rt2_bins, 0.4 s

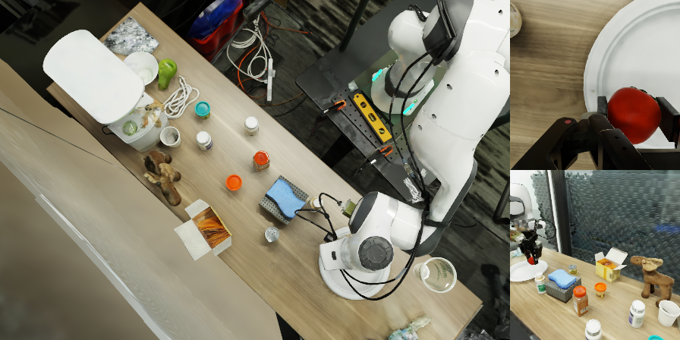R 498 274 87, -3 2 -100, -28 96 3, 42. Camera 677 96 1165, -12 -15 -98, -78 62 0

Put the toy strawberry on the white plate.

0 96 152 118 130 128 117 249
